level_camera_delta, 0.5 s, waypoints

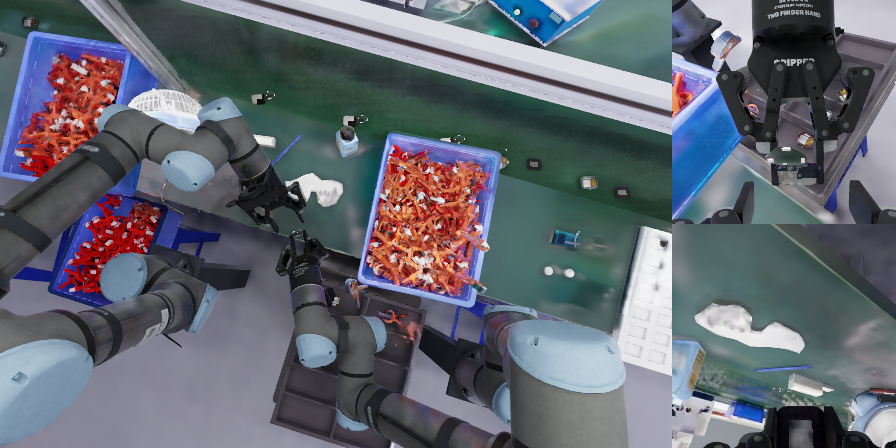R -97 859 95, -19 56 81, -92 17 -34, 35. L -117 819 125, 37 71 -60, -92 20 -33, 67. Camera 1008, 0 99 15, 100 0 0

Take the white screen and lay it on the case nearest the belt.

R480575480480486467465 L500500501500500500501
